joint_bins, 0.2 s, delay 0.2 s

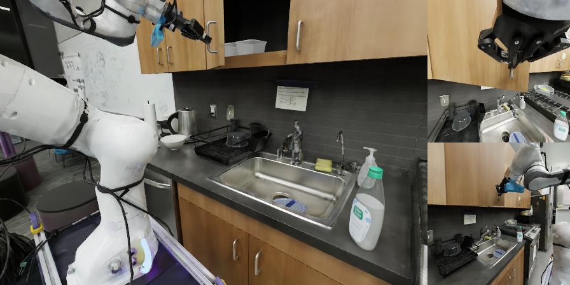R joints 12 -54 13 -142 -42 129 61, 414 90 718, 81 -35 -47, -39 -92 2, 10. Camera -157 -500 597, 67 68 -31, 70 -71 -4

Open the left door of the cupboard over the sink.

126 130 142 136 134 112 136 0
